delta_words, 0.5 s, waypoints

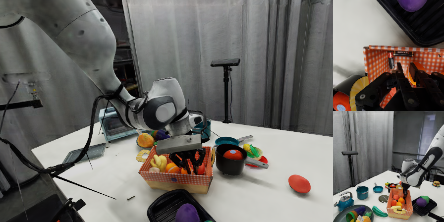R 34 398 465, 14 99 -6, -96 15 24, 22. Camera 471, -5 31 95, 99 15 0

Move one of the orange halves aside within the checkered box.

R right 17 up 6 away 1 cw 1 tipright 7 close 1
